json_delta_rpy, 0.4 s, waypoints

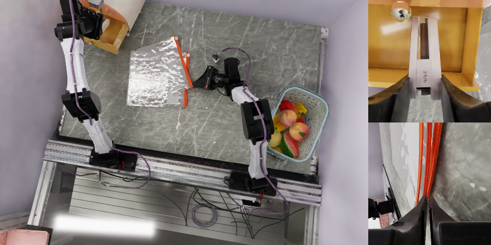R 396 12 26, 13 90 -41, 20 -43 -88, 5. L 493 433 211, 62 -12 -78, -20 -98 -2, 36. Camera -52 -11 1371, 19 3 -98, 17 -99 0

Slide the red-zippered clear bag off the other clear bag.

{"right": {"position": {"x": -0.2, "y": 0.0, "z": 0.1}, "grip": 0.00}, "left": {"position": {"x": 19.6, "y": -12.1, "z": -29.1}, "rotation": {"roll": -1.0, "pitch": 1.0, "yaw": -0.6}, "grip": 0.29}}
